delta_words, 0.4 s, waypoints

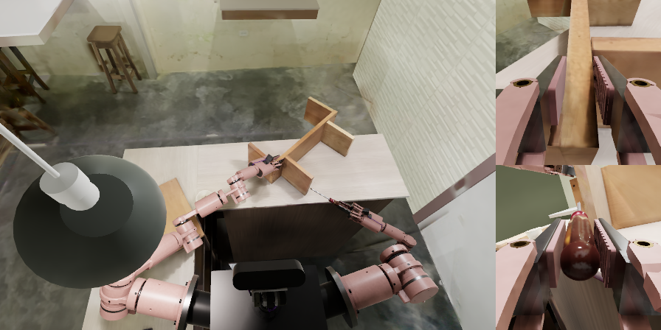R 431 1172 527, -87 -9 49, 45 27 85, 22. L 142 1080 731, 64 47 61, 69 0 -72, 21. Camera 1260, -1 84 54, 100 1 0

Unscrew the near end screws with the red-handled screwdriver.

R left 128 down 55 away 22 tipnear 14 cw 7 tipright 1 close 3 L right 0 close 21
